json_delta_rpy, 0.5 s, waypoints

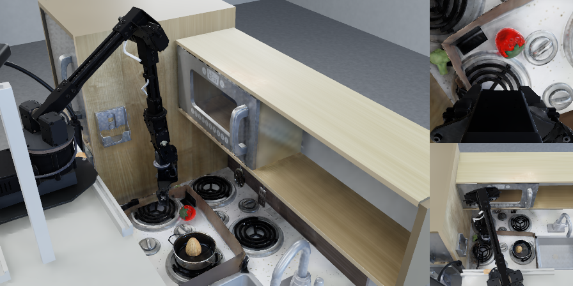R 251 73 71, -2 0 -100, -45 -89 1, 43. Camera -126 -764 810, 45 71 -54, 85 -53 0

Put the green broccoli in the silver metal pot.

{"arm": {"position": {"x": 49.4, "y": 52.6, "z": 1.8}, "rotation": {"roll": 3.2, "pitch": 2.9, "yaw": -52.6}, "grip": 0.82}}
